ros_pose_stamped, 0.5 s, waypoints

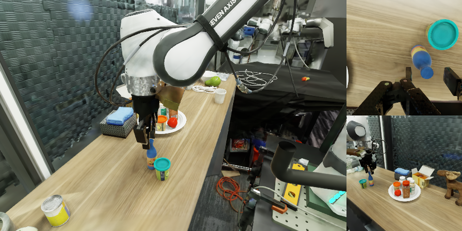R 534 238 109, -1 0 -100, -31 95 0, 46. Camera 246 588 470, 43 -74 -52, -86 -50 0
pose: {position: {x: 0.5337, y: 0.2379, z: 0.1086}, orientation: {x: 0.158, y: -0.987, z: 0.000, w: 0.005}}
gripper: {position: 0.0456}

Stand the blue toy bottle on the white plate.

pose: {position: {x: 0.5313, y: 0.2344, z: 0.1067}, orientation: {x: 0.154, y: -0.988, z: 0.003, w: 0.001}}
gripper: {position: 0.0416}
